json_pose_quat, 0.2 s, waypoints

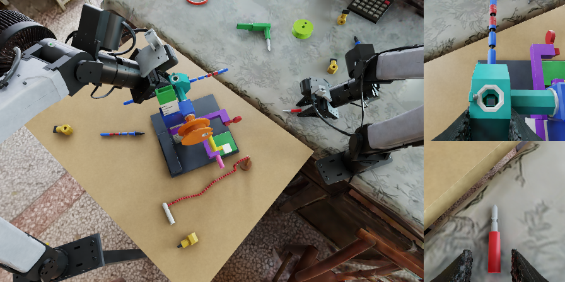R 190 -336 19, 23 66 -71, 94 -33 0, 32. L 288 11 186, 4 -70 -72, -100 -5 -1, 26. Camera -83 15 709, 36 -10 -93, -32 -95 -2
{"right": {"position": [0.190, -0.336, 0.019], "rotation": [0.220, -0.755, -0.537, -0.307], "gripper": 0.032}, "left": {"position": [0.288, 0.011, 0.186], "rotation": [0.257, 0.671, -0.639, 0.274], "gripper": 0.026}}

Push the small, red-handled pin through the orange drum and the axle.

{"right": {"position": [0.193, -0.336, 0.017], "rotation": [0.214, -0.760, -0.530, -0.309], "gripper": 0.031}, "left": {"rotation": [0.257, 0.671, -0.638, 0.276], "gripper": 0.022}}
